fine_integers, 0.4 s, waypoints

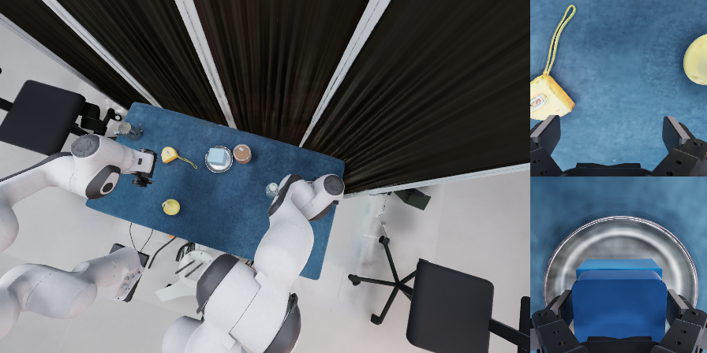R 576 -458 32, 0 -1 -100, -98 -20 0, 73. L 432 222 166, 0 0 -100, -98 -21 0, 85. Camera 418 -278 1002, 17 6 -98, 33 -95 0
57631,-45825,3170,24305,-19867,102,7310,43169,22191,16615,-24425,19710,-25,8492

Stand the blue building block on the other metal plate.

57522,-45777,3250,24282,-19848,-80,8500,43163,22196,16622,-24425,19712,-18,8500
